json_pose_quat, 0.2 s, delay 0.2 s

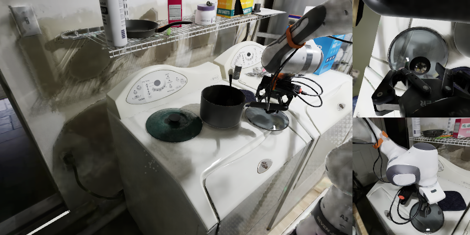R 413 -277 49, 8 0 -100, 91 41 7, 75. Camera 10 526 567, 66 -48 -58, -59 -81 1
{"arm": {"position": [0.413, -0.277, 0.049], "rotation": [0.033, 0.541, 0.840, 0.019], "gripper": 0.075}}

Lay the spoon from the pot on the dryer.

{"arm": {"position": [0.445, -0.234, 0.140], "rotation": [0.109, 0.543, 0.829, -0.077]}}
